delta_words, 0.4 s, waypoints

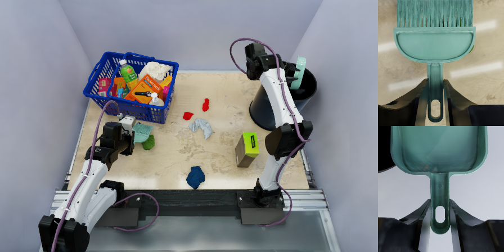R 406 609 563, 84 41 35, 8 -74 67, 26. L -257 864 378, 13 76 64, 98 0 -20, 21. Camera 978, 1 88 48, 100 -1 0

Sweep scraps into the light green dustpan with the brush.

R near 2 tipaway 0 close 25 L tipnear 1 close 21
